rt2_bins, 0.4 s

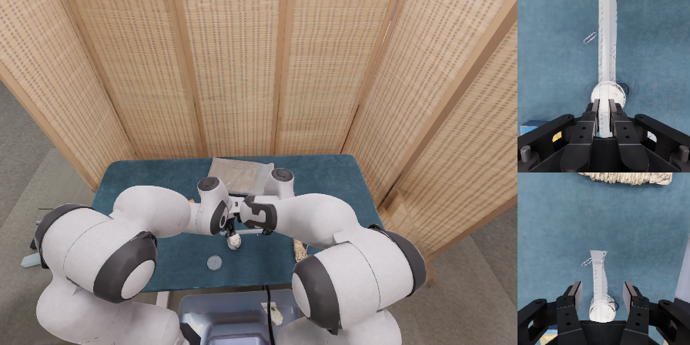R 400 -91 146, -2 13 -99, -99 -11 0, 47. L 392 39 113, 2 -18 -98, -99 -12 0, 10. Camera -113 -68 1098, 64 1 -77, 4 -100 2

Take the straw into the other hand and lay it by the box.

0 128 128 128 128 128 128 114 125 133 129 128 128 124 255
